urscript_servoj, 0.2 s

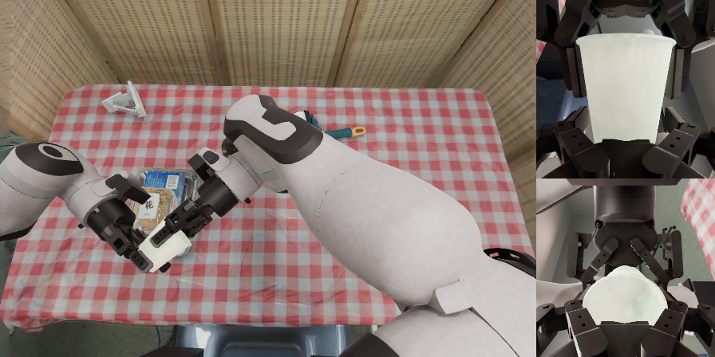R joints 12 24 13 -116 68 84 -98, 328 173 258, -71 70 -8, 8 -3 -100, 66. L joints 21 14 -2 -132 -35 64 31, 280 182 254, -64 -77 -4, -10 3 99, 85. Camera 235 -27 863, 36 2 -93, 5 -100 0
servoj([0.2180, 0.4232, 0.2244, -2.0323, 1.1797, 1.4627, -1.7187]) # right
rq_move(57) # right
servoj([0.3586, 0.2492, -0.0285, -2.2966, -0.6186, 1.1113, 0.5415]) # left
rq_move(1) # left

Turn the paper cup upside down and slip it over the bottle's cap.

servoj([0.3565, 0.2533, -0.0234, -2.2942, -0.6193, 1.1090, 0.5360]) # left
